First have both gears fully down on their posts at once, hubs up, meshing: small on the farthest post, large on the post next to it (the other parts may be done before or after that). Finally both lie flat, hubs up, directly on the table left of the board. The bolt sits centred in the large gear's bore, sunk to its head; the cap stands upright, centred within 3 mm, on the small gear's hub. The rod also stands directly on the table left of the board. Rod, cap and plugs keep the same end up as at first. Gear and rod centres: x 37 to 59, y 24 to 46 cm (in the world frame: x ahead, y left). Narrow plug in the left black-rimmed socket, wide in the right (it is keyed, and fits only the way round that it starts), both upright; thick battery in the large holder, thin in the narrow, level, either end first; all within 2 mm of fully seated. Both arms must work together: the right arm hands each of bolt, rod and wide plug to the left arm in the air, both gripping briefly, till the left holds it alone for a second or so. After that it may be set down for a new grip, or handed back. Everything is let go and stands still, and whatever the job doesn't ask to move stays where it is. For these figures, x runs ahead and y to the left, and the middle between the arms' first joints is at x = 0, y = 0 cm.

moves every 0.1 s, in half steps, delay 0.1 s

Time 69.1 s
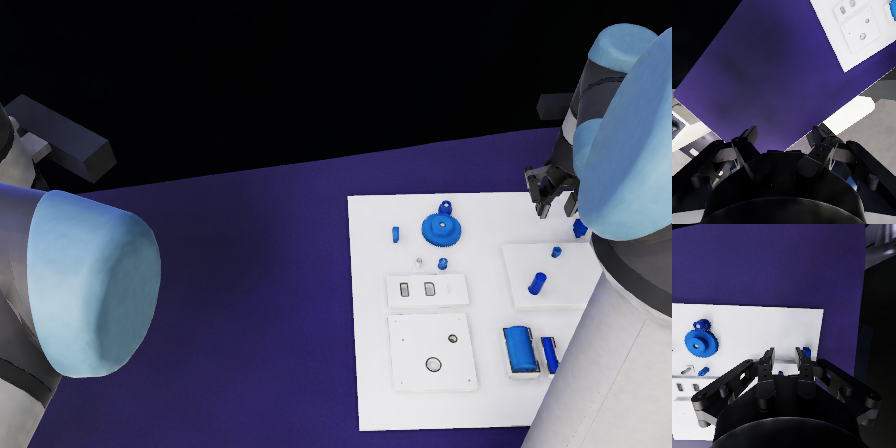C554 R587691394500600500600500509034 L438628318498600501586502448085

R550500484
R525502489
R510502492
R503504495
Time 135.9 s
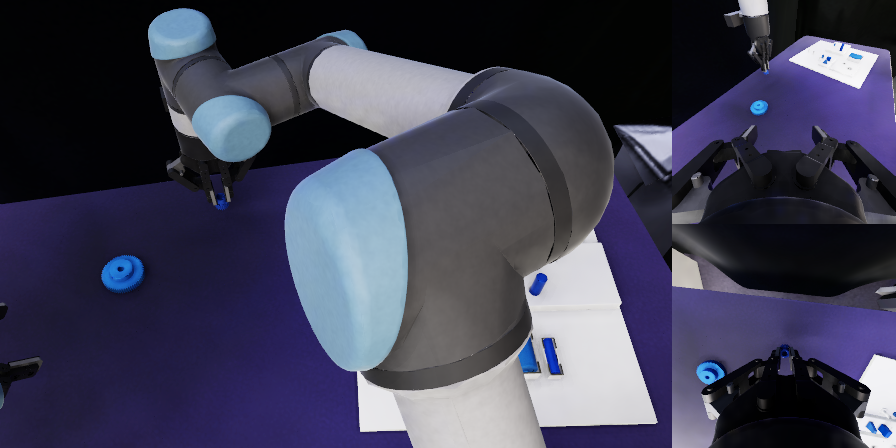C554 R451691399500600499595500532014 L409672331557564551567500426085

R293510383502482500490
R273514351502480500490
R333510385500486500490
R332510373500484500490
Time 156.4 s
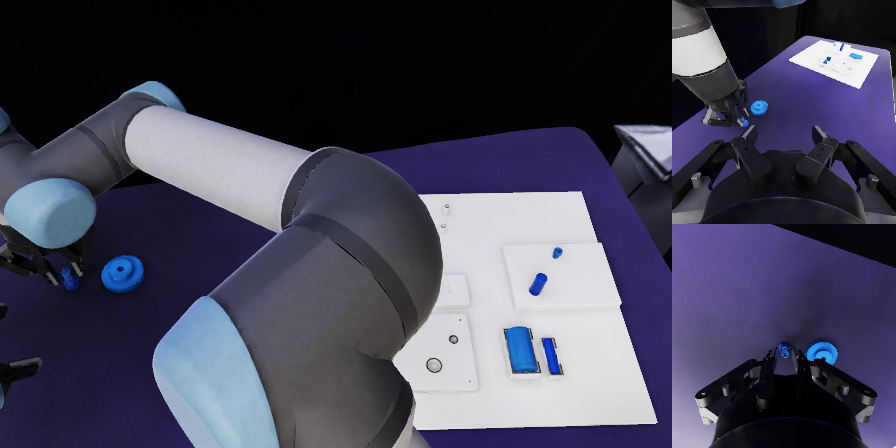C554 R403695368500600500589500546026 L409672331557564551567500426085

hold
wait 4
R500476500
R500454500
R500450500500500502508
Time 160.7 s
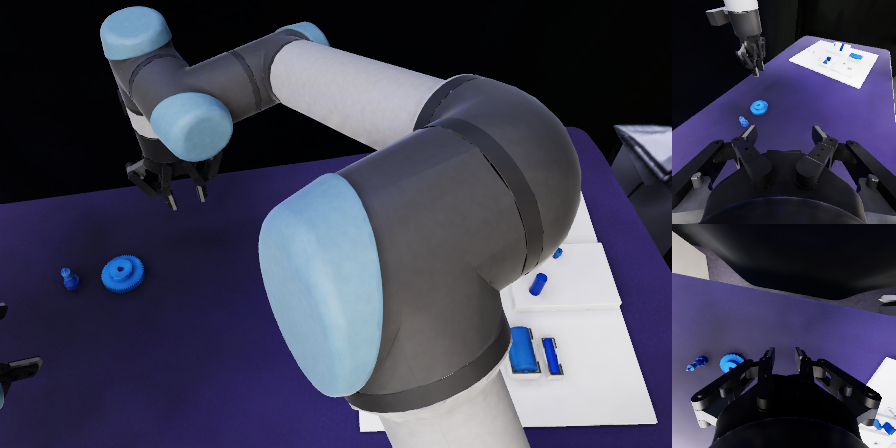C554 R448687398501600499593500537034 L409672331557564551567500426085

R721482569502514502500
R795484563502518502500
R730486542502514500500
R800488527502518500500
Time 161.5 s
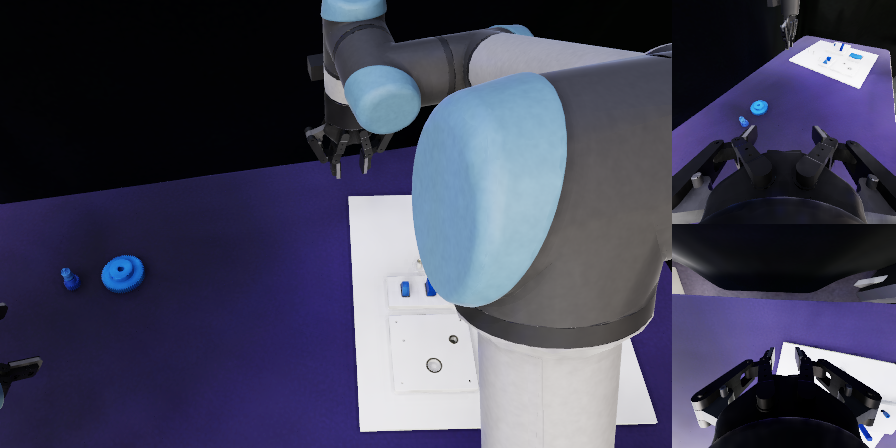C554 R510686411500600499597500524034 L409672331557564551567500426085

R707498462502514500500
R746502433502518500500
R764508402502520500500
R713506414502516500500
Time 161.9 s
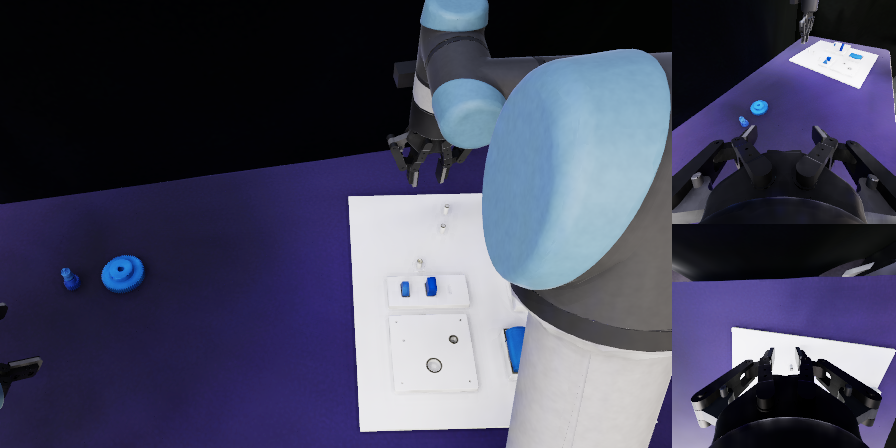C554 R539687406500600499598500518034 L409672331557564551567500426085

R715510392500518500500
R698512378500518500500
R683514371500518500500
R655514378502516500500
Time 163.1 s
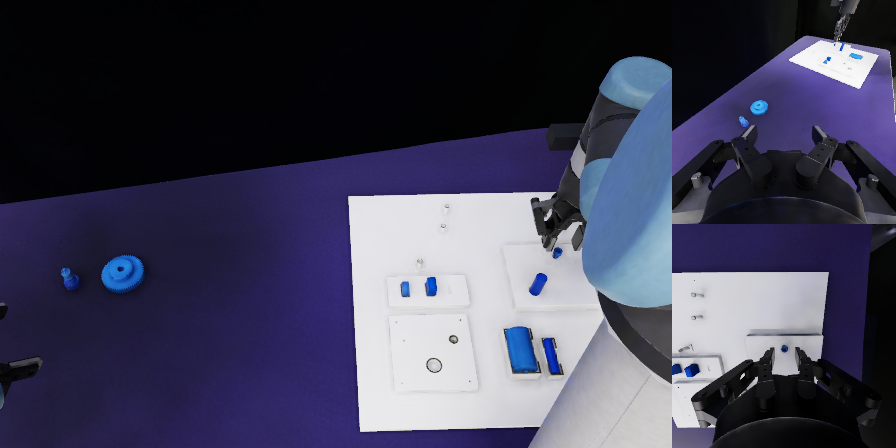C554 R583690379500600499600500504034 L409672331557564551567500426085

hold
hold
hold
hold
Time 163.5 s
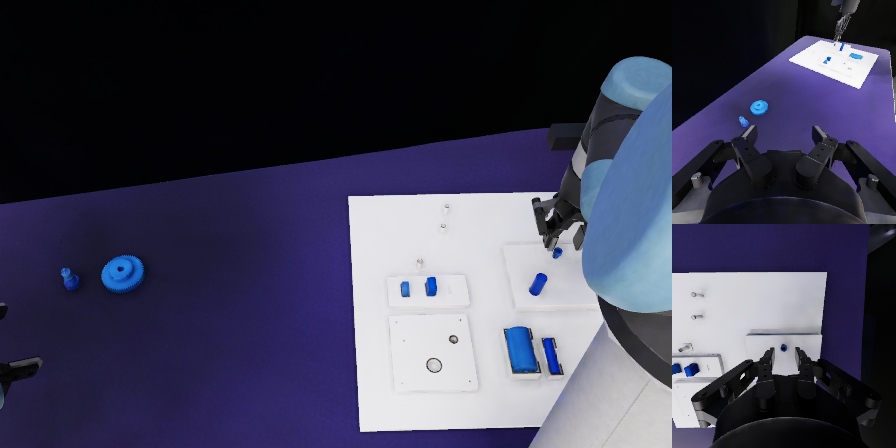C554 R584690379500600500600500504034 L409672331557564551567500426085

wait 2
R498508502500500502491
R498516502500500502491
R498522502500500502491
R498528500
R498526500500500500495
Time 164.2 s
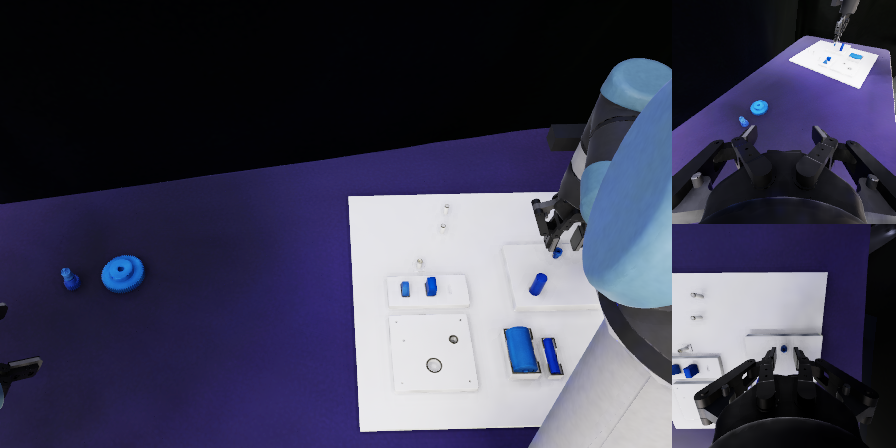C554 R583691379500600500600500504027 L409672331557564551567500426085

R498524500
R498520500
R498516500
R498512498
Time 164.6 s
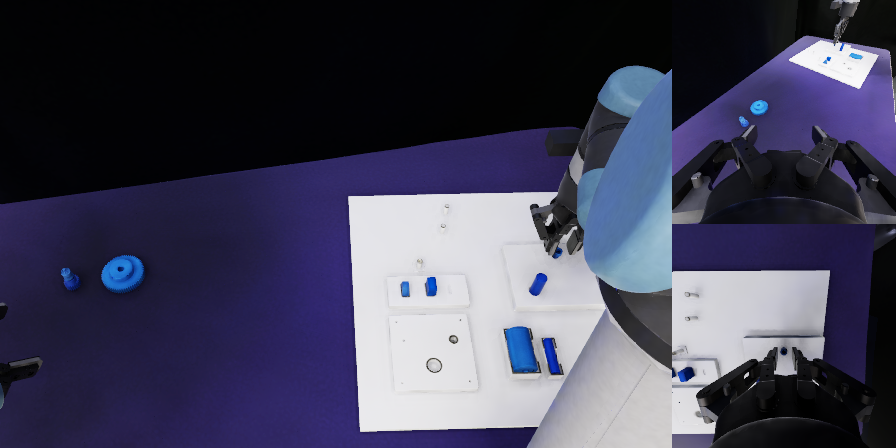C554 R584693380500600501600500504024 L409672331557564551567500426085

R498510498
R498508498498500502490
R498506498498500502490
R498506500498500500485
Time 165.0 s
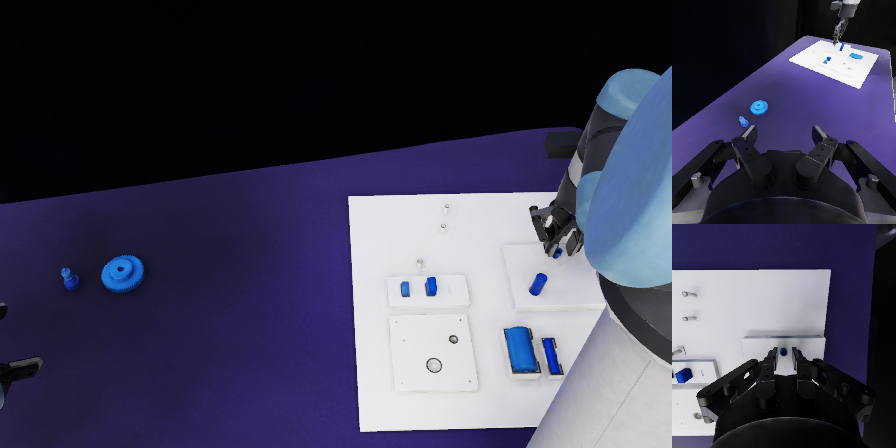C554 R584694380500600501600500504024 L409672331557564551567500426085

R498502500498500500485
R500500502500500500486
R500496502500500500490
R501494504500500500493
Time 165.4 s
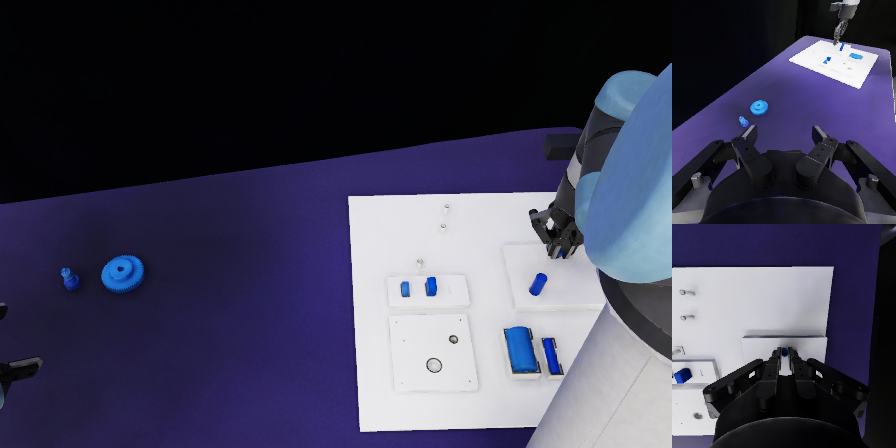C554 R583695379500600500600500504012 L409672331557564551567500426085

R501494504500500500493
R501488504500500500493
R501484504
R501466504
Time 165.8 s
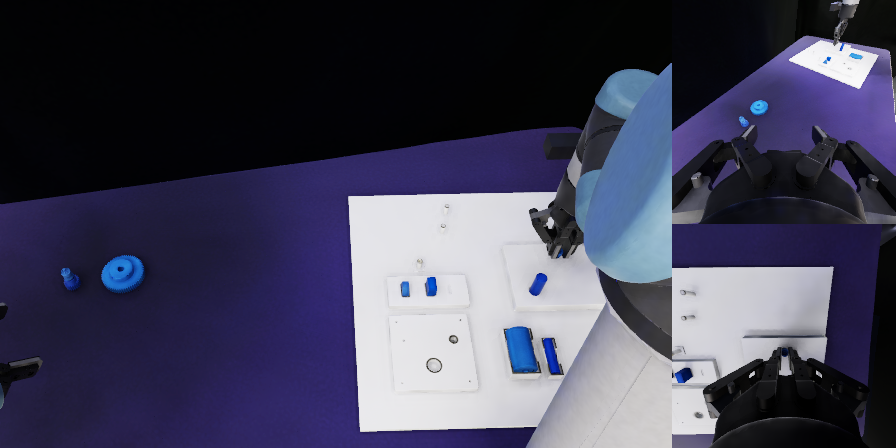C554 R583695379500600499600500504011 L409672331557564551567500426085

R501448504
R501452504
R501462504
R501474504
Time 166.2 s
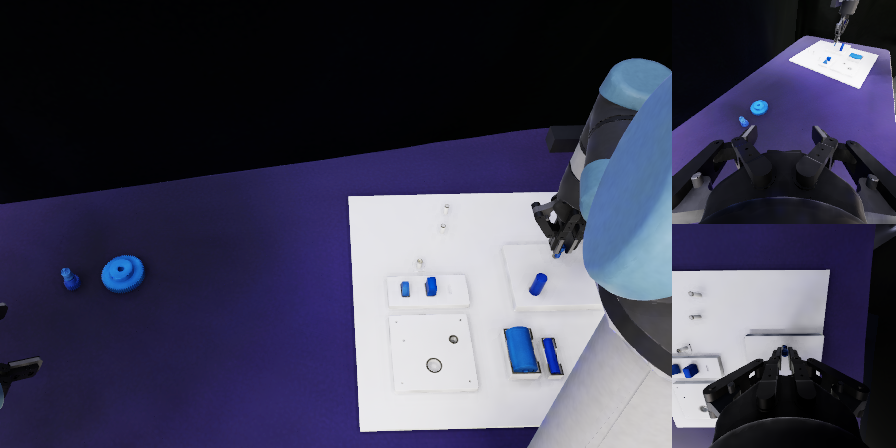C554 R583691379500600499600500504011 L409672331557564551567500426085

R501482504
R501488504
R501490504
R501492504
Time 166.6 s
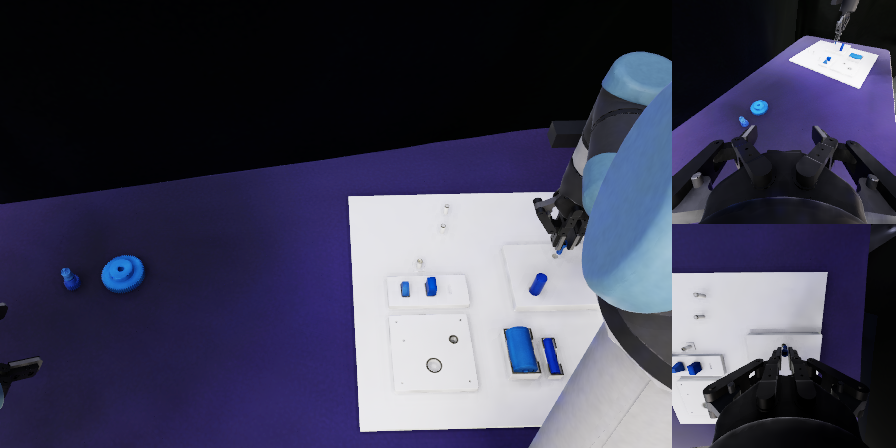C554 R583689379500600499600500504011 L409672331557564551567500426085

R501494504
R500496502
hold
hold
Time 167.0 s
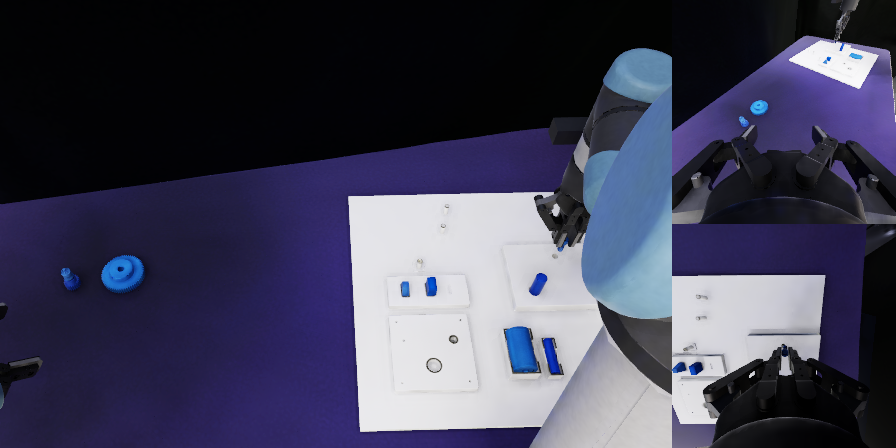C554 R584688380500600500600500504011 L409672331557564551567500426085

hold
R496502501
R484500507502502502490
R466500516501504504490
R442498525503510507490
R416496534502514511490
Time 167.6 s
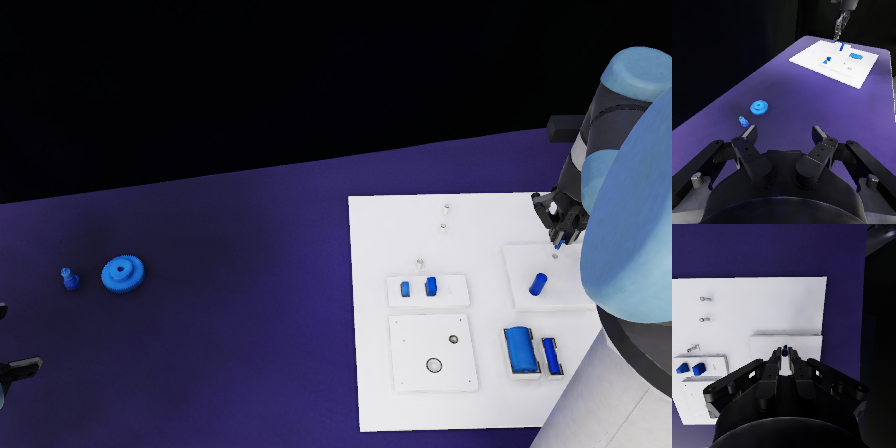C554 R582688381499600500600501503011 L409672331557564551567500426085

R389494543501518515490
R362492548500522518490
R335490549500524520490
R309488548497528524490
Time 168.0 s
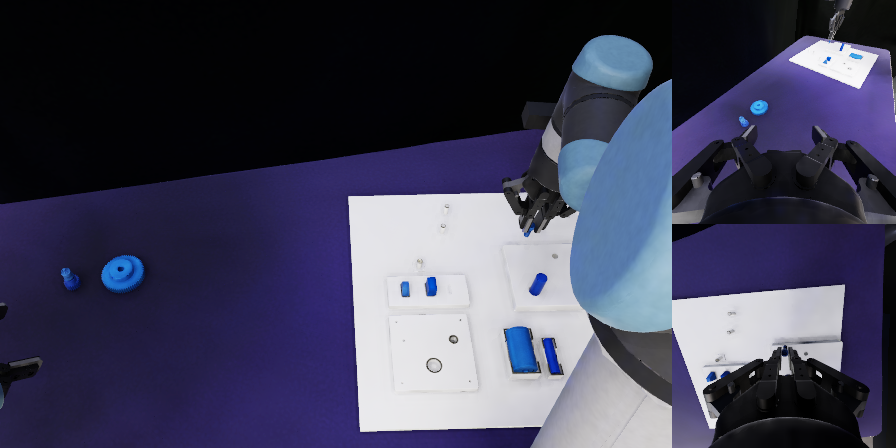C554 R570686386494600502600506496011 L409672331557564551567500426085

R284486541495530525490
R263484532490532529490
R243480520486534530490
R298486511487526524490
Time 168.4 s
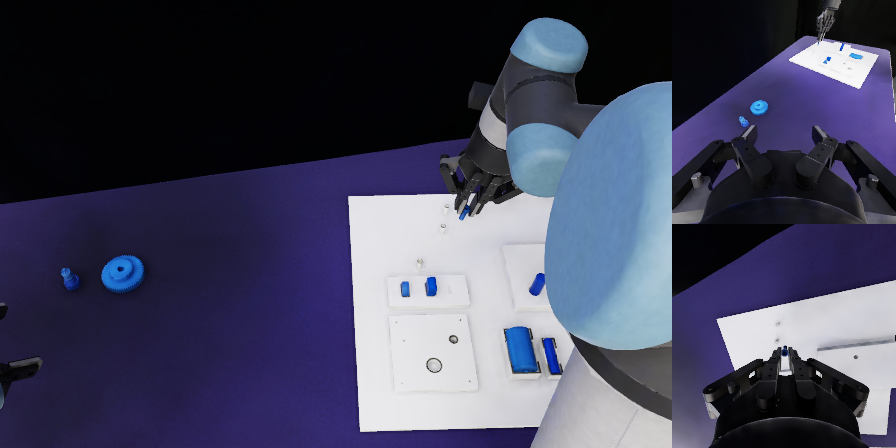C554 R545684391484599502597516484011 L409672331557564551567500426085

R286484498483528523490
R273482483479530524490
R243478467475532526490
R294482467478526520490
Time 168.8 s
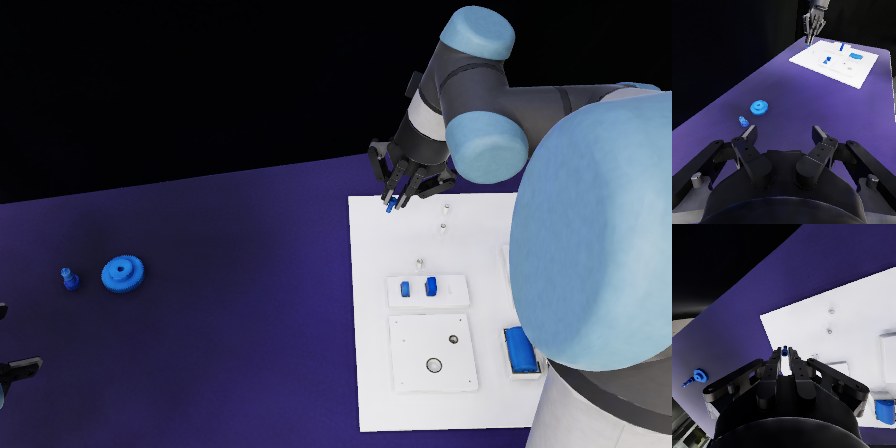C554 R518681392474596499592525471011 L409672331557564551567500426085

R279480452474526519490
R269478433470526518490
R244474412464528519490
R297480425469522514490
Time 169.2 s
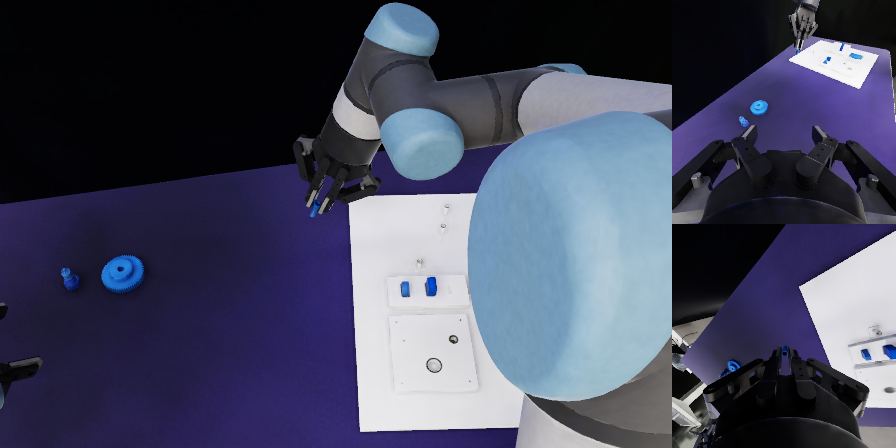C554 R490678387465593493586529458011 L409672331557564551567500426085

R290478407465524513490
R287476392461524511490
R275474371457524510490
R323480393466518507490
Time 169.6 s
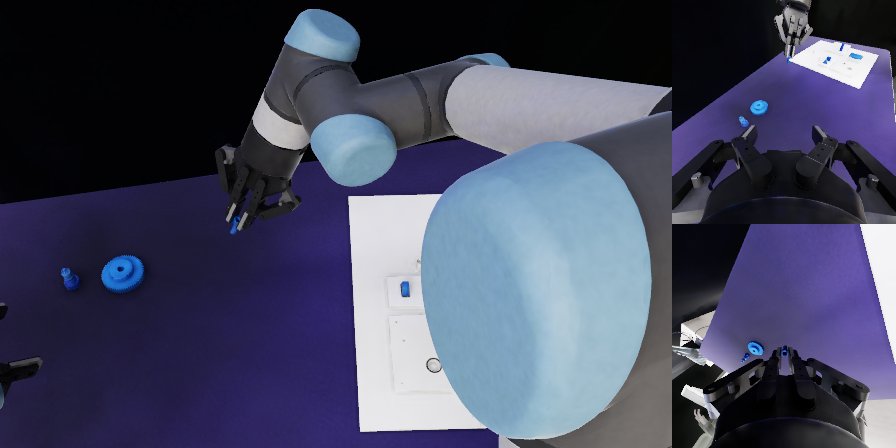C554 R463674376458589484579527445011 L409672331557564551567500426085

R324480381462518505490
R330480372463518503490
R328478360459518500490
R332476352458516498490
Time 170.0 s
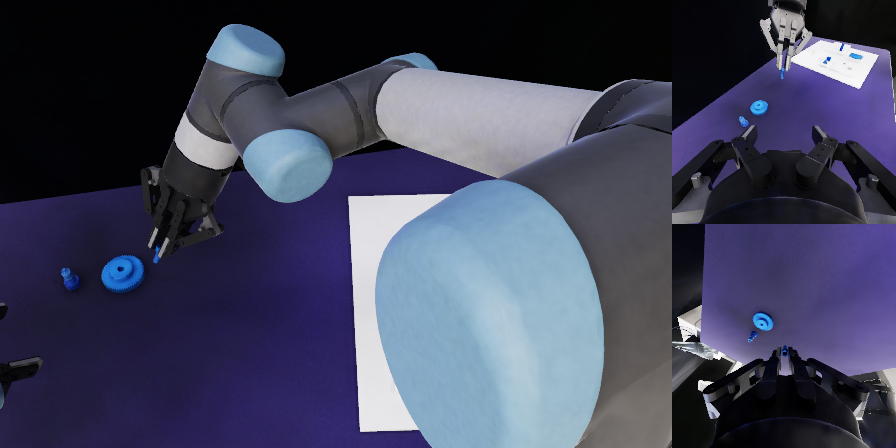C554 R441671362453585474573520435011 L409672331557564551567500426085

R344478353460514496490
R365480361462512496490
R386484377468510496490
R412490399475508495490
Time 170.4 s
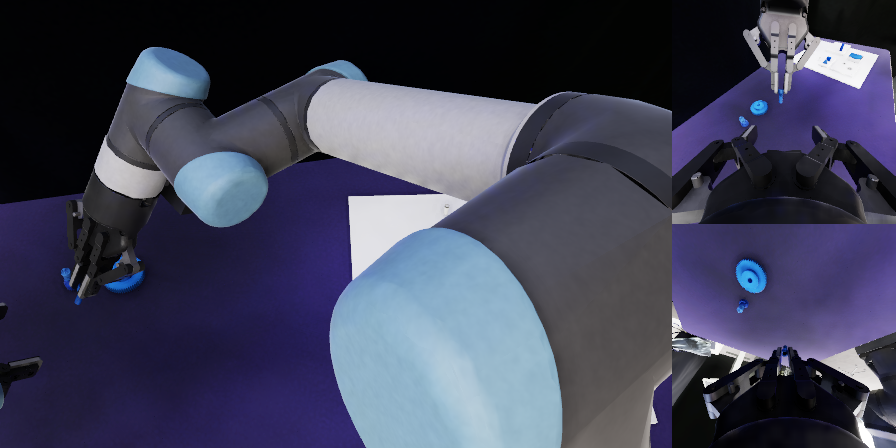C554 R422667344452580463569509428011 L409672331557564551567500426085

R437494426480506496490
R460500453486504497490
R479504473492502498490
R489506485
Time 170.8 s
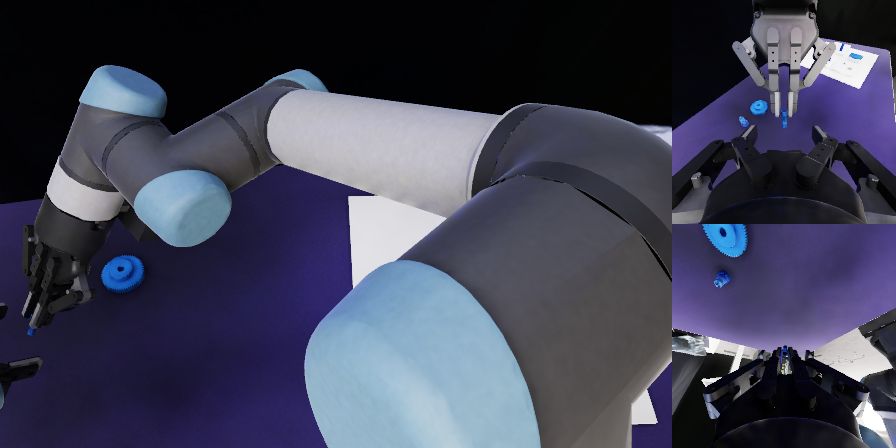C554 R413665335452577458567501426011 L409672331557564551567500426085

R495508493
R498508498
R498508500
R500508500
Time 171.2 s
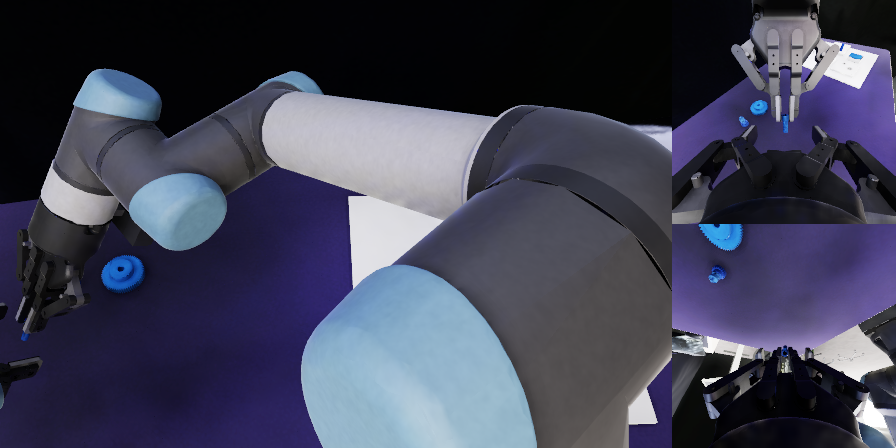C554 R412665333452577457567500426011 L409672331557564551567500426085

R500506500
hold
hold
hold
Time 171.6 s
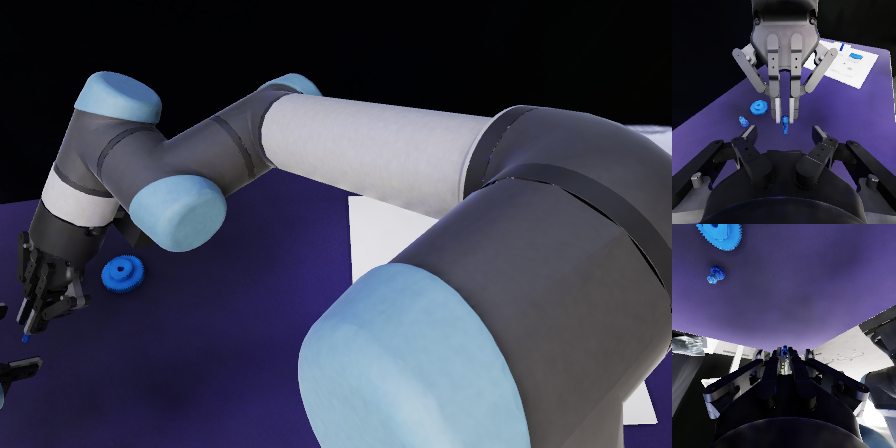C554 R412666333452576457567500426011 L409672331557564551567500426085

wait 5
L502502500500500500460
L502502500500500500460
L502502500500500500460
L504502501500500500460
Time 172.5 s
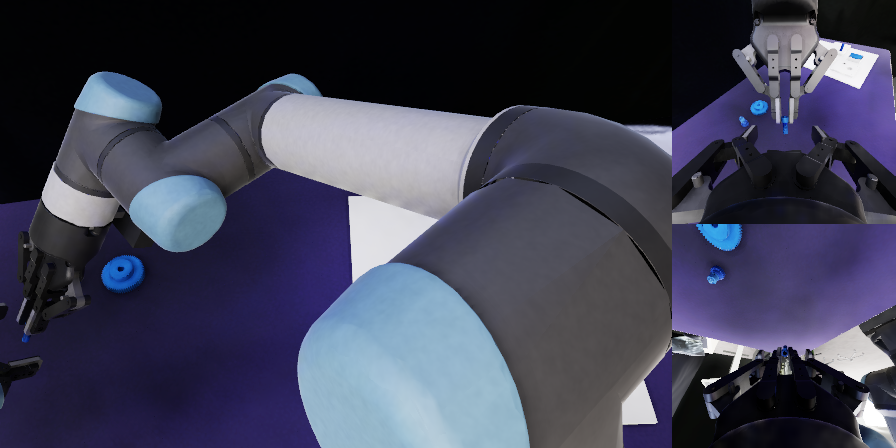C554 R412666333452576457567500426011 L409672331557564551567500426077

L504502501500500500460
L502502500500500500466
L502502500500500500475
L500502500500500500476
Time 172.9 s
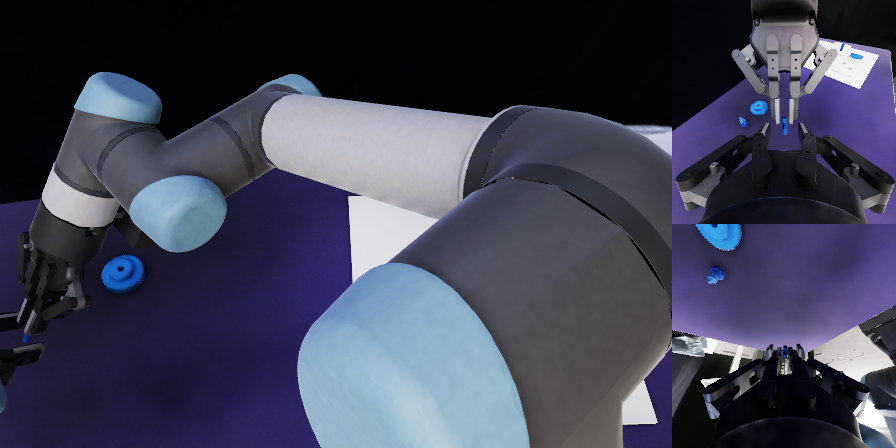C554 R412666333452576457567500426011 L410672331557564551567500426037

L500500498500500500483
L498500498500500500493
L498498498500500500489
L498498500500500500490
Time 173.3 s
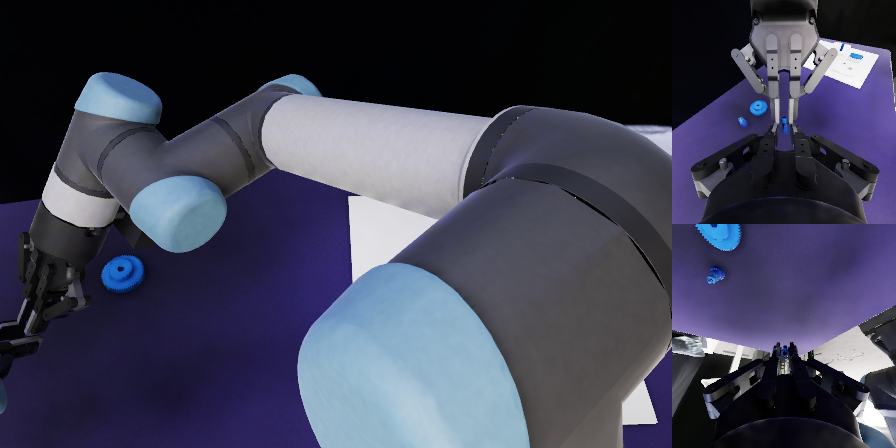C554 R412666333452576457567500426011 L410672331557564551567500426016

L498498500500500500492
L498498500500500500492
L498498500500500500491
L498498500500500500491
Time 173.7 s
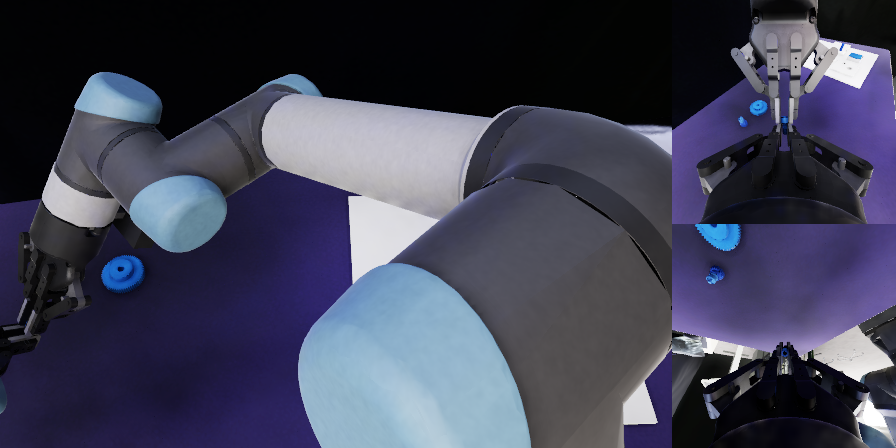C554 R412666333452576457567500426011 L410672331557564551567500426008

L498498500500500500493
L498498500500500500493
L498498500500500500493
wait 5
R500498502500500500514
R500498502500500500513
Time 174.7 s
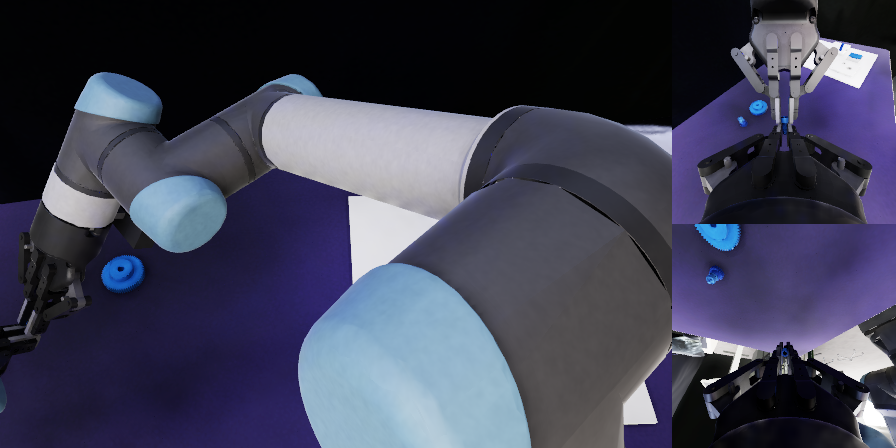C554 R412666333452576457567500426011 L410672331557564551567500426008

R500498502500500500513
R498498502500500500513
R498498502500500500511 L498496500
L498496502
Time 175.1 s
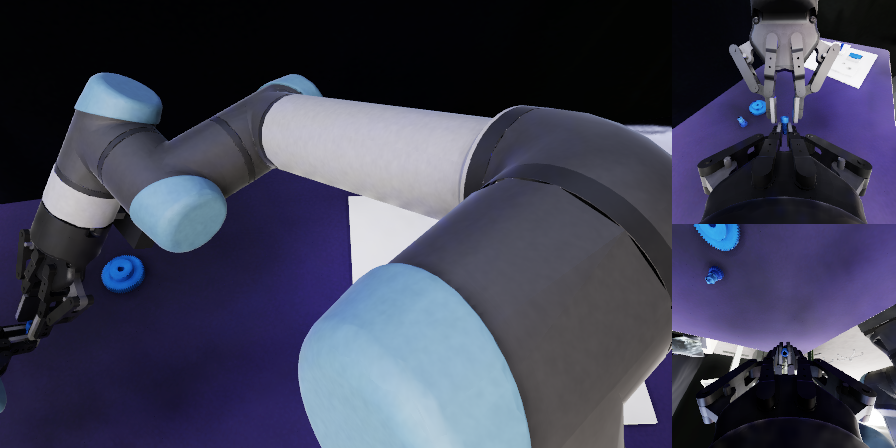C554 R412666333452576457567500426024 L410672330557564551567499426008

L498496502
hold
hold
R498502500
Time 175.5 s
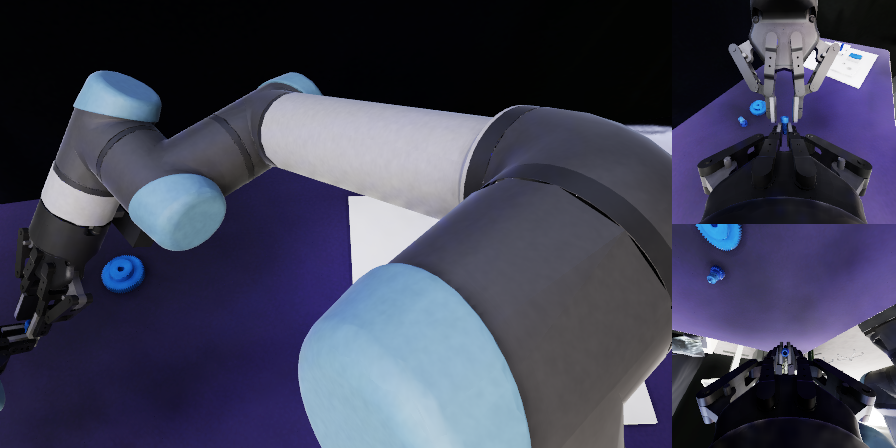C554 R412666333452576457567500426024 L410672331557564551567500426008

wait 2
R500504500500500500493
R500504498500500500493
R500504500500500500489
R500504498500500500489
R500504498500500500489
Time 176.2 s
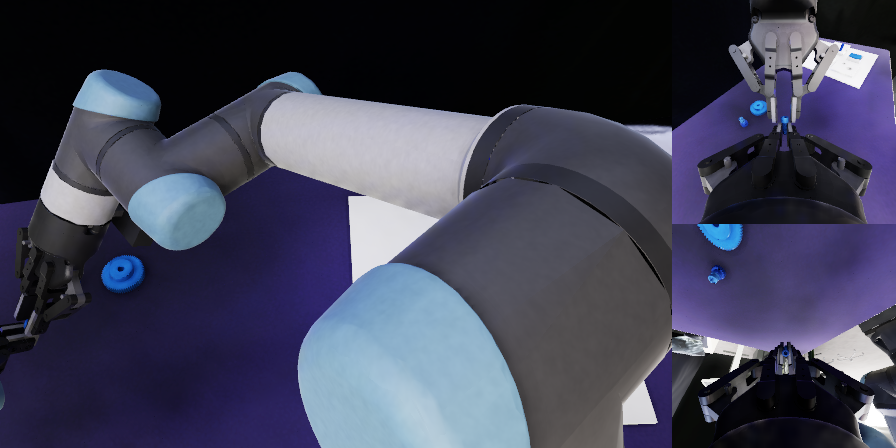C554 R412666333452576457567500426019 L409672331557564551567500426008

R502502498500500500492
R502502498500500500489
R502500500500500500491
R502500500500500500493
